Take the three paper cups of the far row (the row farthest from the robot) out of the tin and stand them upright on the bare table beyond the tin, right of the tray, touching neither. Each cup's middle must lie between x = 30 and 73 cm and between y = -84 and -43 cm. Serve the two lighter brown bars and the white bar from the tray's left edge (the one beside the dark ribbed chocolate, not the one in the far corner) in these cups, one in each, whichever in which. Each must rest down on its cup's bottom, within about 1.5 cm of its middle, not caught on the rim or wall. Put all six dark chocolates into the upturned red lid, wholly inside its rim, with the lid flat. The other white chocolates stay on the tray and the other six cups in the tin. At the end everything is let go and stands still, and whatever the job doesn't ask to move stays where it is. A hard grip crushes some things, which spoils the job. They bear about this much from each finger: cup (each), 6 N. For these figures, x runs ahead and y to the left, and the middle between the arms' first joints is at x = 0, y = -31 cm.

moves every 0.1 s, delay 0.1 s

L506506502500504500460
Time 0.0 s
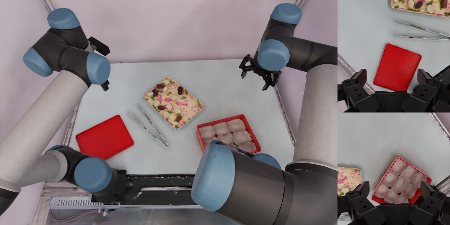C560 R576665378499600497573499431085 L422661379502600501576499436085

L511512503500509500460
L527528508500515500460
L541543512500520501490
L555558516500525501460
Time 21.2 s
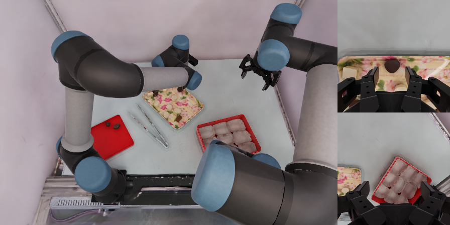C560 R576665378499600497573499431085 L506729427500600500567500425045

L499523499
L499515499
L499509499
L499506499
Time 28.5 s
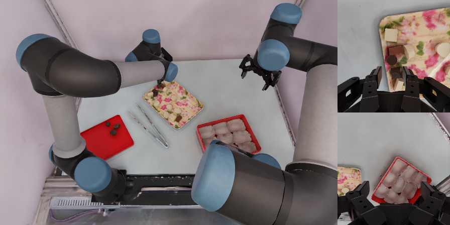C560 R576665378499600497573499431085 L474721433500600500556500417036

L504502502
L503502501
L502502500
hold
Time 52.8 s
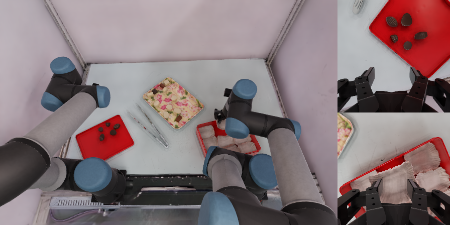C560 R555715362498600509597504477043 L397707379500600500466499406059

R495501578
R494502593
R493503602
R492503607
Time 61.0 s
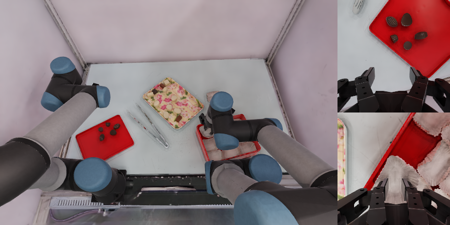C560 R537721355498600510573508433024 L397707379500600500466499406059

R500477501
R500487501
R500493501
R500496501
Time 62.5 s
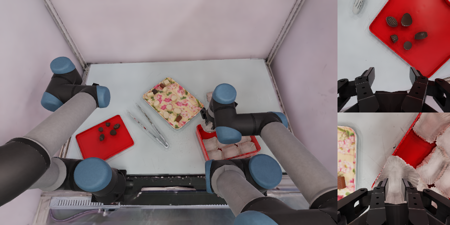C560 R539715360498599510574509433024 L397707379500600500466499406059

R543501583
R544504583
R542507579
R533524560
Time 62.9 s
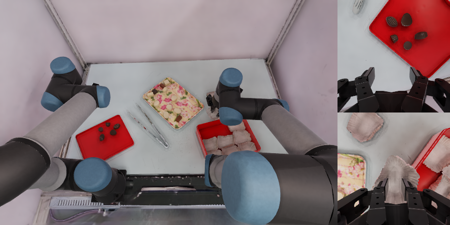C560 R550715382498599510574509433024 L397707379500600500466499406059

R524539543
R515551526
R509558514
R505551506
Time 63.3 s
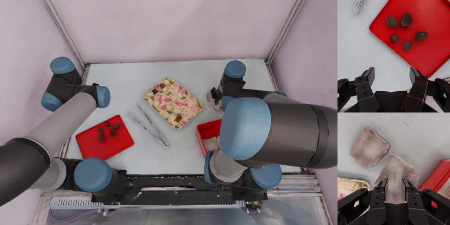C560 R554724390498599510574509433024 L397707379500600500466499406059

R502541501
R501528498
R501518497
R501511497
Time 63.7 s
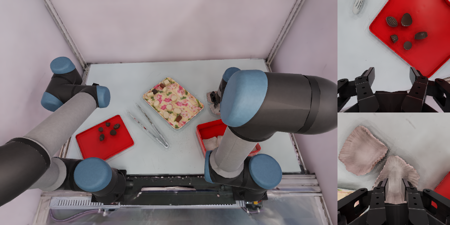C560 R554733391498599511574509433024 L397707379500600500466499406059

R501507497
R501505497499500500492
R501504497499500500492
R500503497499500500492
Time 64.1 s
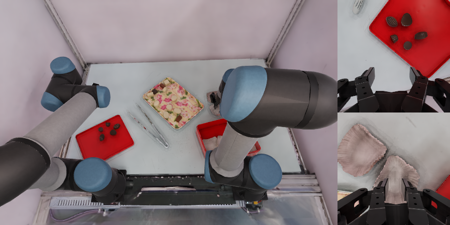C560 R554734391498599510574509433024 L397707379500600500466499406059

R500502498
hold
hold
hold
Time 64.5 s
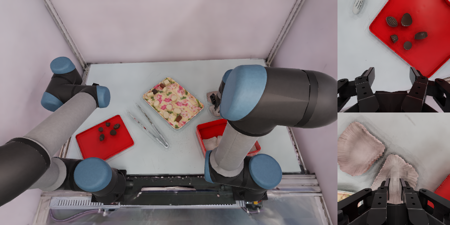C560 R554735390498599510574508433017 L397707379500600500466499406059

hold
R501490500
R501481500
R503462497501492500500
R506445494501484499500
R512445486502466497485
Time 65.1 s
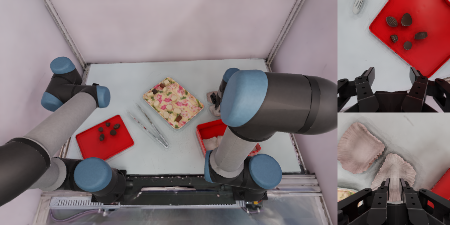C560 R555728389497600509577508437017 L397707379500600500466499406059

R517450479502451496485
R524465468502435494485
R530477460502425493486
R533488453502419492500
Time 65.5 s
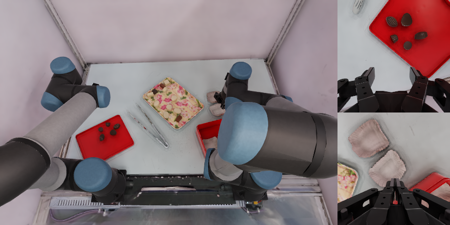C560 R559719384497600509596505472002 L397707379500600500466499406059

R536494449502416492500
R534497451501418492500
R533498453501421493498
R527499460501436494498
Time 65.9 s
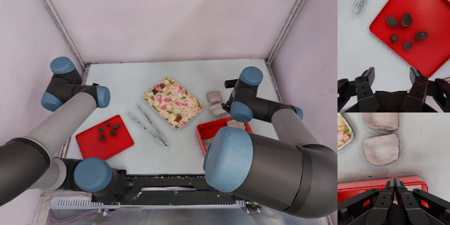C560 R568717373498600508594499534002 L397707379500600500466499406059

R522500468501452496498
R515500477501468497498
R509500486501482499498
R504500493501491499498
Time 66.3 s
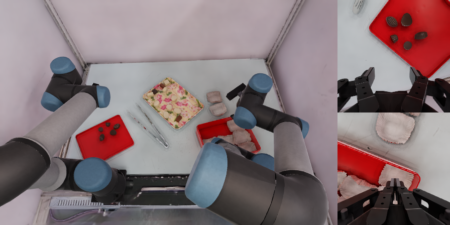C560 R572717367498600508579496562002 L397707379500600500466499406059

R502499497500496500498
hold
hold
hold
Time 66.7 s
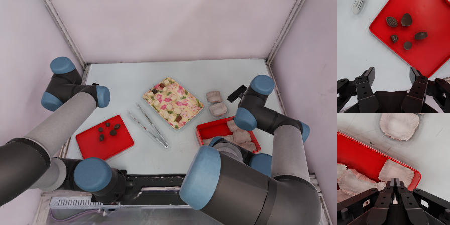C560 R572717366498600508576497564002 L397707379500600500466499406059

hold
R500506502
R500513502
R500526502
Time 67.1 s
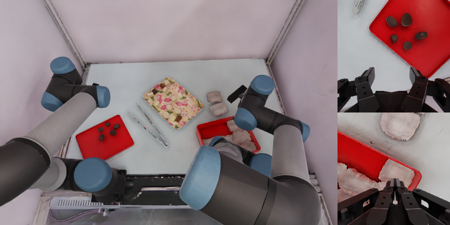C560 R573718366498600508576496564002 L397707379500600500466499406059

R500538501500499500498
R499544501
R499546500
R498540499
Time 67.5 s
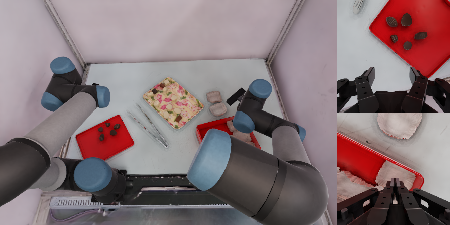C560 R573728367498600508576496565002 L397707379500600500466499406059

R498533498
R495523497
R492515496
R489509496500500500532
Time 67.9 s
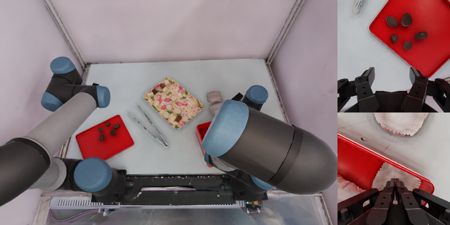C560 R572734367498600508576496565002 L397707379500600500466499406059

R487506495500500500532
R486504495500500500532
R486503494500500500531
R489503495500500500516
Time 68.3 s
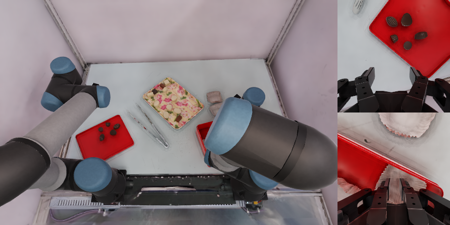C560 R570734366498600509576496565032 L397707379500600500466499406059

R492502496
R495502497
R497501498
R498501499
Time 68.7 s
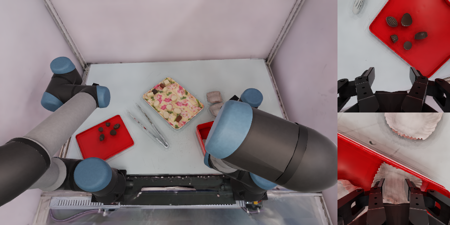C560 R568735365498600509576496565034 L397707379500600500466499406059

hold
hold
R500501499499500500510
R500501499499501500510
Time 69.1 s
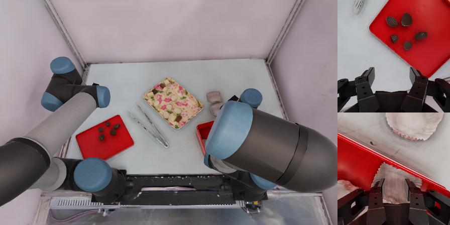C560 R568735365498600509576496565034 L397707379500600500466499406059

R500501499499500500510
R500500499500500500509
hold
hold
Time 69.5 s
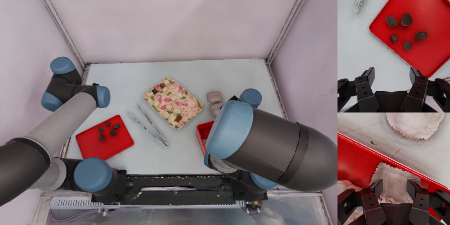C560 R568735365498600508576496565043 L397707379500600500466499406059

R501495500
R500491500
R501480498
R501470497
